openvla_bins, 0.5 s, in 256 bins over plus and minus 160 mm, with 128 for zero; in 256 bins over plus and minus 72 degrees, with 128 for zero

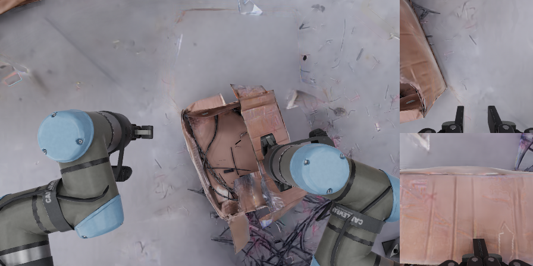R 159 66 847, -6 4 100, 34 94 -2, 0. L -151 -2 826, 13 0 99, -99 -1 13, 29. Camera 1062, -8 -2 -100

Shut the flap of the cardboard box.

119 133 169 130 138 128 0 128 128 128 128 128 128 86
